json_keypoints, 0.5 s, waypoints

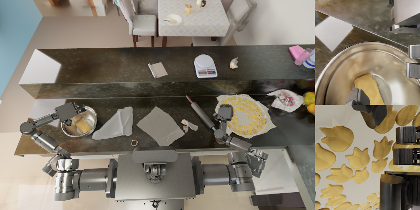R 506 -598 25, 8 -41 -91, -67 65 -36, 24, tips -59 -75 129, -65 -107 131, -39 -119 126, -6 -90 63. L 455 558 195, 13 35 -93, 87 -49 -6, 74, tips -58 71 137, -72 152 129, -52 181 130, -11 105 32. Camera -102 6 1257, 50 -3 -86, -4 -100 2
{"right": {"points": [495.6, -548.4, 134.1, 520.4, -612.3, 33.2, 491.0, -583.8, 17.5], "thumb": [-58.9, -74.9, 129.0], "index": [-65.3, -107.4, 130.7], "middle": [-39.1, -119.3, 125.6], "ring": [-5.7, -89.7, 63.1]}, "left": {"points": [439.0, 516.7, 306.3, 495.6, 535.4, 192.0, 413.5, 581.2, 197.7], "thumb": [-58.0, 70.8, 136.8], "index": [-72.2, 151.9, 129.1], "middle": [-51.9, 181.3, 129.9], "ring": [-11.0, 104.9, 32.4]}}

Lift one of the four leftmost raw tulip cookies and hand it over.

{"right": {"points": [496.9, -564.9, 153.8, 537.2, -623.6, 52.0, 492.1, -583.1, 31.0], "thumb": [-60.9, -66.3, 137.0], "index": [-68.4, -113.8, 135.0], "middle": [-44.0, -130.6, 133.1], "ring": [-5.6, -90.0, 63.8]}, "left": {"points": [438.4, 516.5, 303.3, 495.7, 534.8, 188.9, 412.1, 581.7, 194.9], "thumb": [-57.8, 71.2, 136.6], "index": [-71.7, 151.0, 129.0], "middle": [-51.3, 180.2, 129.9], "ring": [-11.0, 104.9, 32.3]}}
